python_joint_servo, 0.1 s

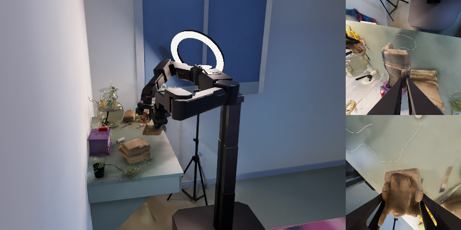R joints -86 63 106 -117 -80 -4 60, 476 -245 87, 15 18 -97, 79 -62 1, 66. L joints 94 -38 -95 120 1 -60 -2, 455 71 147, 9 -42 -90, -14 89 -43, 8. Torso joints 20. Base. Camera 715 1666 807, -20 -92 -34, -98 21 0
right.servo_j([-1.502, 1.104, 1.850, -2.040, -1.390, -0.062, 1.046])
right.gripper.move(0.066)
left.servo_j([1.633, -0.663, -1.666, 2.087, 0.021, -1.051, -0.033])
left.gripper.move(0.008)
torso.move(0.020)
base.move(0.000, 0.000, 0.000)

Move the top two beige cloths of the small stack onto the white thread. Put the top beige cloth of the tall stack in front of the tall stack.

right.servo_j([-1.479, 1.056, 1.847, -2.095, -1.390, -0.186, 1.038])
right.gripper.move(0.061)
left.servo_j([1.605, -0.746, -1.693, 2.122, -0.098, -1.025, 0.047])
left.gripper.move(0.000)
